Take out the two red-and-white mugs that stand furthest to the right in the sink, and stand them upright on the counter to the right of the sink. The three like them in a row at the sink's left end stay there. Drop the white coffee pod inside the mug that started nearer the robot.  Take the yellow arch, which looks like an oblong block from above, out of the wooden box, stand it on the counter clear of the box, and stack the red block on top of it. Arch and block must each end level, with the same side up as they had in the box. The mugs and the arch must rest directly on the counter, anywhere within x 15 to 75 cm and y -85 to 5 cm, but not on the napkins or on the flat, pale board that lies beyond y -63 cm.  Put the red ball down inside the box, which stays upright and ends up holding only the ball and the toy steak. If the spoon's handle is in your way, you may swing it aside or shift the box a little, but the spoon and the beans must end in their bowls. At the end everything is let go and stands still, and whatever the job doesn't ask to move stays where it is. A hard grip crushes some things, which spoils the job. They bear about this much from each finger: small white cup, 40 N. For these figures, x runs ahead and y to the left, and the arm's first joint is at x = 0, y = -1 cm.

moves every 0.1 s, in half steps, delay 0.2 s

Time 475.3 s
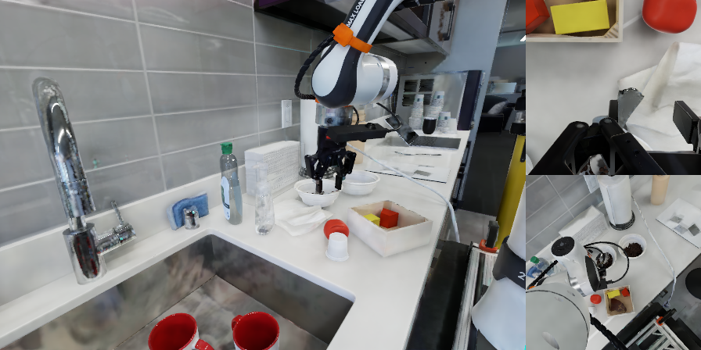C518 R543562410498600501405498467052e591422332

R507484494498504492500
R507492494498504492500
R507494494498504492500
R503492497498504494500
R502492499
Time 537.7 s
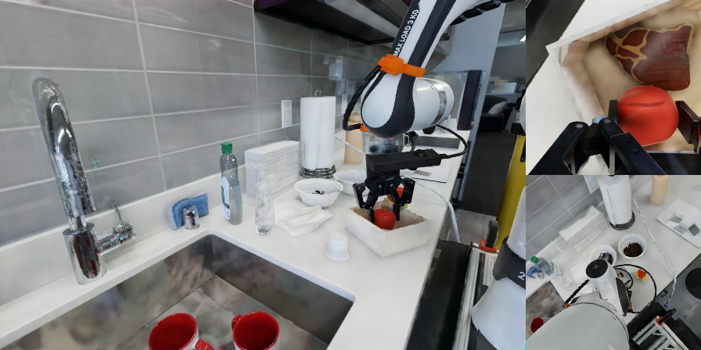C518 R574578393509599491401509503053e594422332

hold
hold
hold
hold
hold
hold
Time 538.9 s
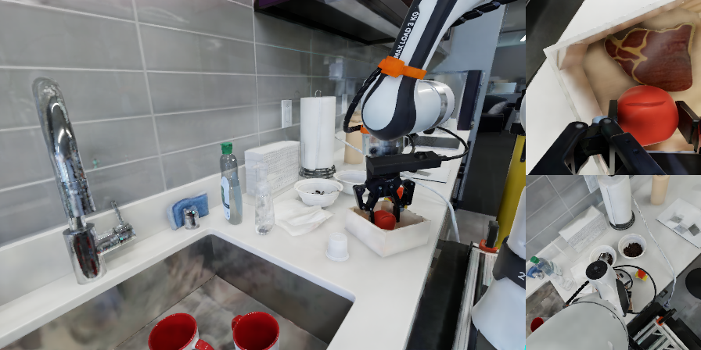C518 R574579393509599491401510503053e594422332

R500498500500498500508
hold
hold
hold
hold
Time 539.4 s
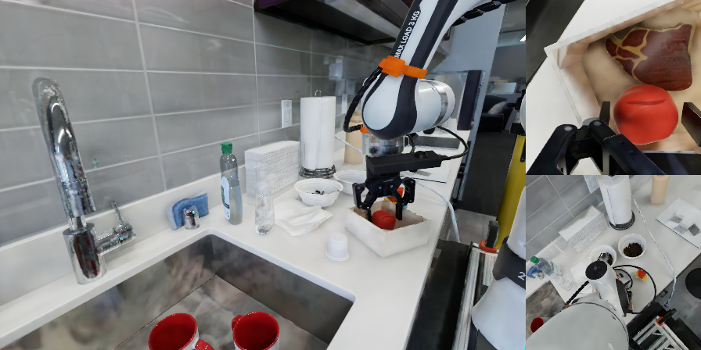C518 R574579393509599492401510503066e594422331

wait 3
R500474500
R500450500
R499428498
R498414499
R475422484503500503500
R450434470
R428454452504502505500
R414470439504504505500
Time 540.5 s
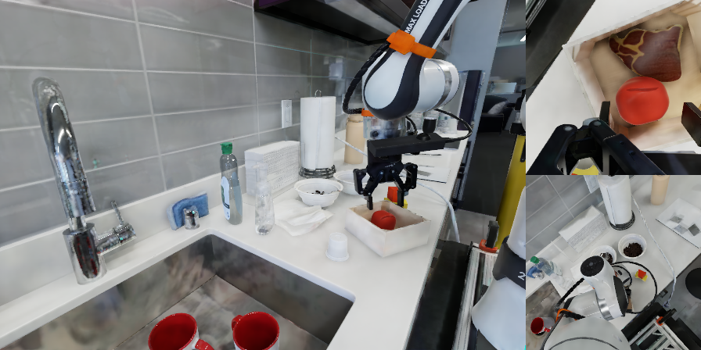C518 R573568393509599493400509502066e600421320

R414480437502506506500
R416486436502506506500
R416490438502508506500
R417494442502508506500
R420502445504508505500
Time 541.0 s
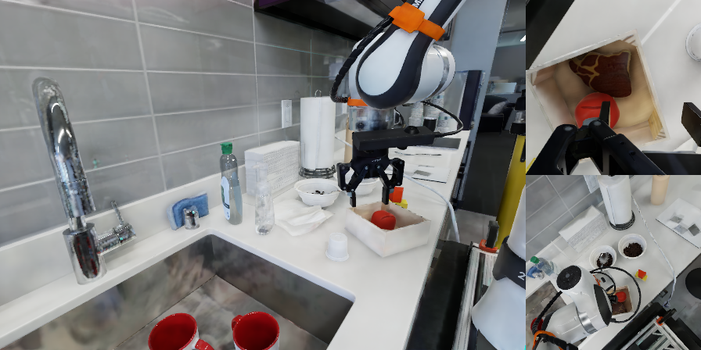C518 R559563384506600496400506502066e604422311

R426510452504506507500
R432514459504506507500
R443516466504506505500
R456514475501506504500
R464520483501506504500
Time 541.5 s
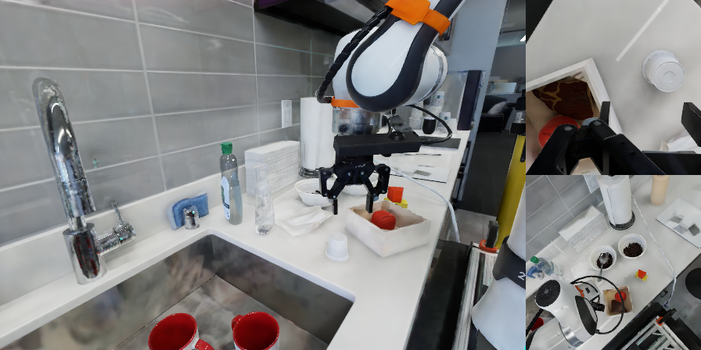C518 R546563375503600498400503502066e605422309

R471526487499508504500
R474530491499508502500
R476530490499506502500
R476530490501506502500
R476528490501506502500
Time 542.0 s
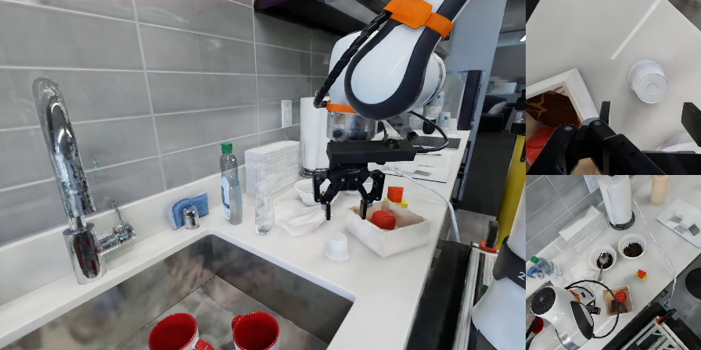C518 R542565372501600500400501503066e603422310

R476528490499506502500
R479524491499506502500
R481518493498506501500
R484514494
R486510496
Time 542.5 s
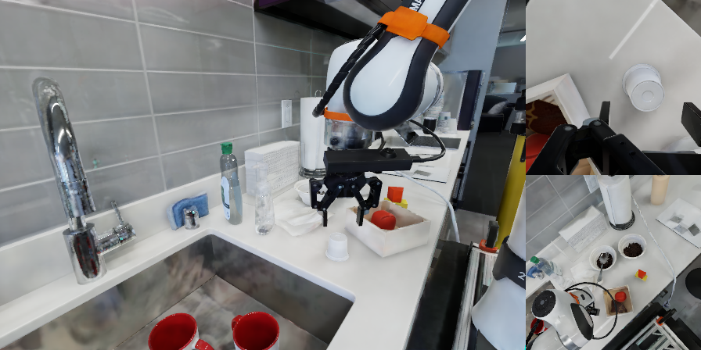C518 R541568371500600501400500503066e600421313

R485508498
R485508498
R487508499
R490506501
R492504502
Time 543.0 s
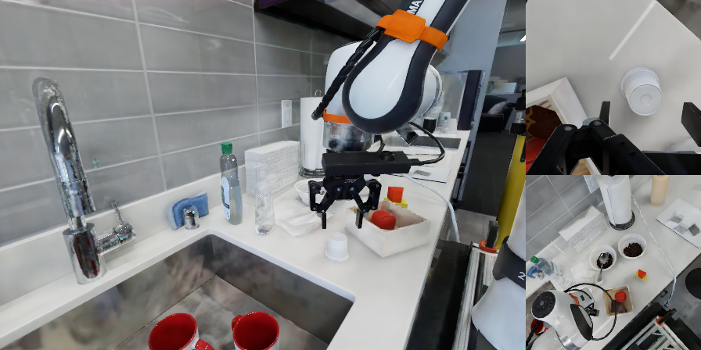C518 R540569370500600500400500505066e599421314

R495500504
R497498503
hold
hold
hold
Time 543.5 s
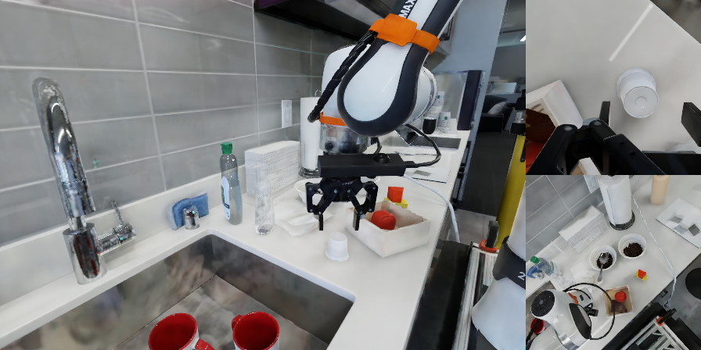C518 R539570371500600500400500506066e597421316

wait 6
R504508499500500500490
R506518498500500500490
R506528498500500500492
R506536498
R504538501
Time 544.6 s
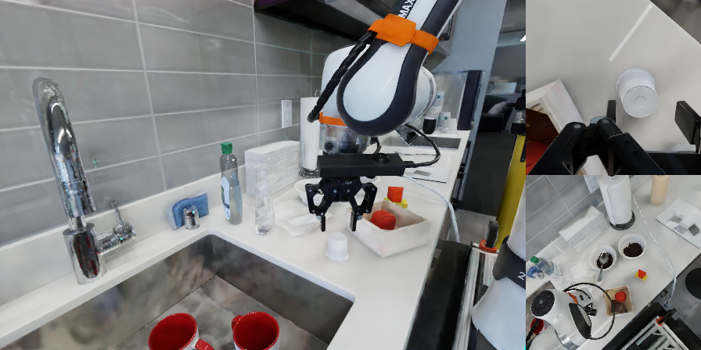C518 R539570371500600500400500506056e596421316

R504538501
R502532501
R503528503
R503528503
R504526505
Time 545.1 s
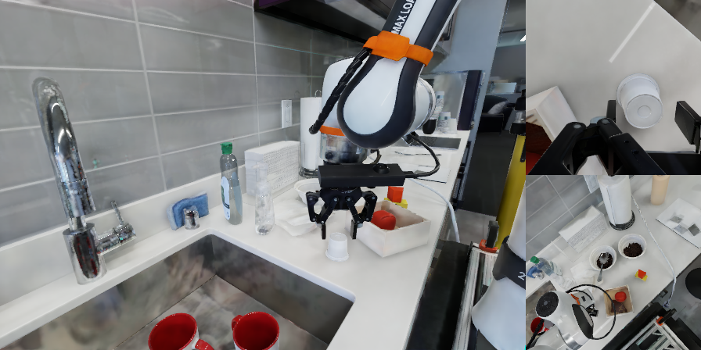C518 R539575370500600499400500506056e592421321

R504522505
R504516505
R502512506
R502508508
R502508508
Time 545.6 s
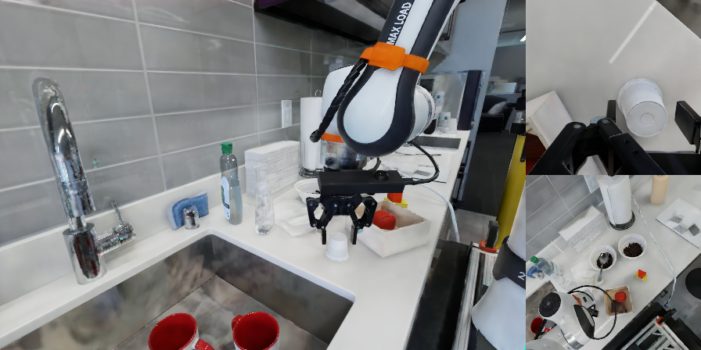C518 R539578370500600499400500506056e590421323

R502508508
R502508506
R503506503
hold
hold
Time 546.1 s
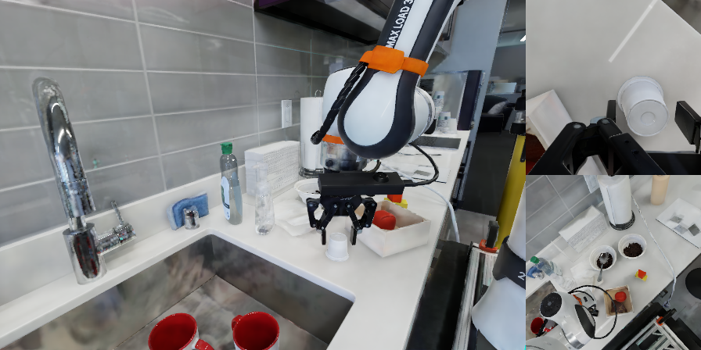C518 R539578370500600500400500506056e589422324

hold
hold
hold
R498498501500500500473
R498498501500500500473
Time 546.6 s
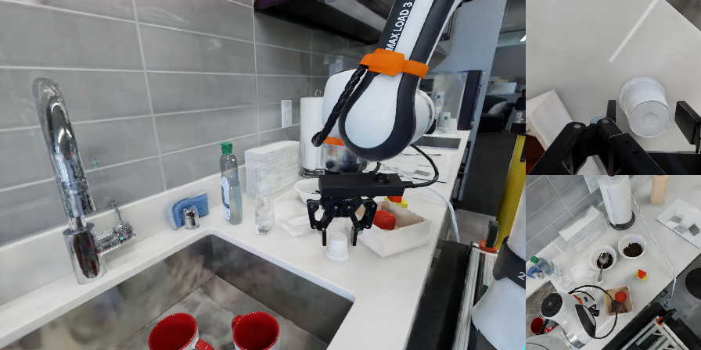C518 R539579370500600500400500506056e588422325

R498498501500500500475
R498498501500500500484
R500498500500500500492
hold
hold
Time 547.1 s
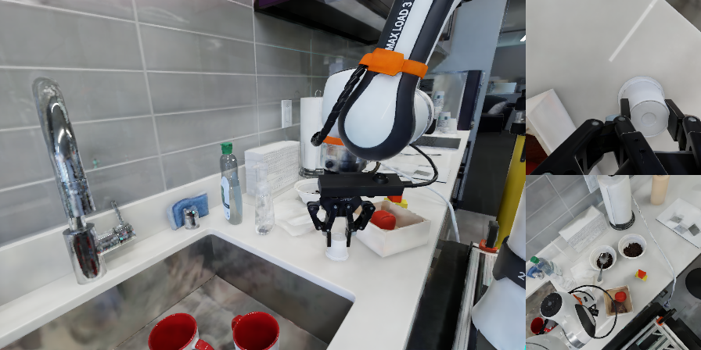C518 R539579371500600500400500506033e588422325

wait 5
R502478499
R502458499
R478452481
R455450465
R433462446
R419476433
R415486428
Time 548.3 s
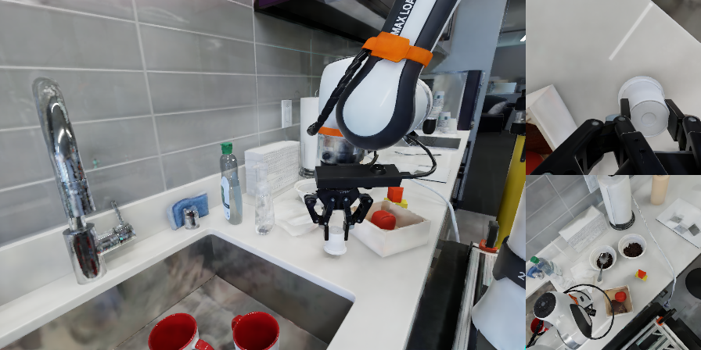C518 R536574370500600501400500506033e592421320

R434494442
R434502444
R430510443494502500490
R420516435493502498490
R431518445493502498490
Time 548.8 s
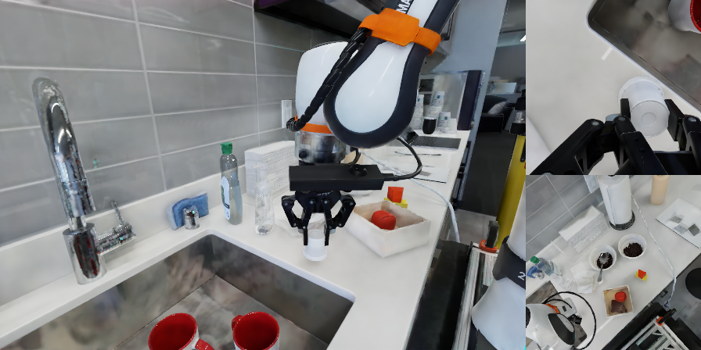C518 R524571360499600503400499505033e591421317

R428524443493502498490
R426530444493502498490
R419536440493500498490
R432534449
R430546449
